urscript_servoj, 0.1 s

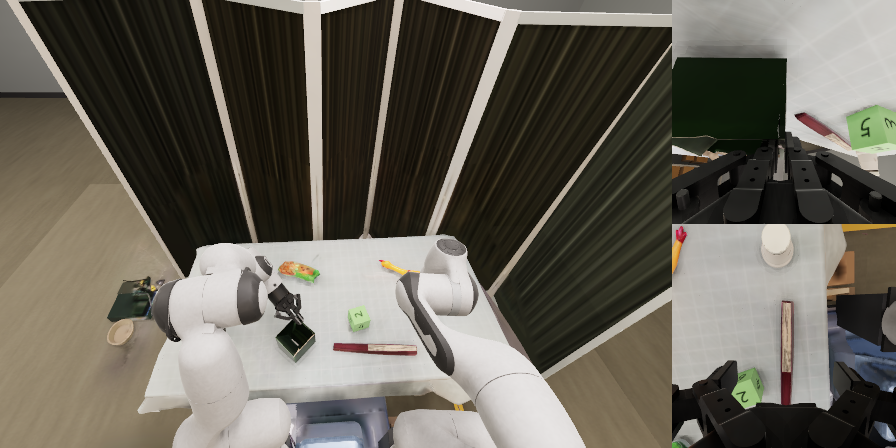R joints -1 -40 0 -153 0 113 46, 331 -248 300, -2 0 -100, -100 2 2, 85. L joints 13 20 -7 -129 -34 105 -68, 389 161 102, -48 -63 -62, 79 -62 2, 6. Camera -107 33 1150, 70 0 -72, 2 -100 3
servoj([-0.0110, -0.6913, 0.0082, -2.6742, 0.0065, 1.9644, 0.8004]) # right
rq_move(0) # right
servoj([0.2211, 0.3457, -0.1170, -2.2516, -0.5955, 1.8370, -1.1823]) # left
rq_move(236) # left

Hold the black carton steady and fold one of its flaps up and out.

servoj([0.2215, 0.3539, -0.1113, -2.2645, -0.6237, 1.8567, -1.2118]) # left
rq_move(255) # left
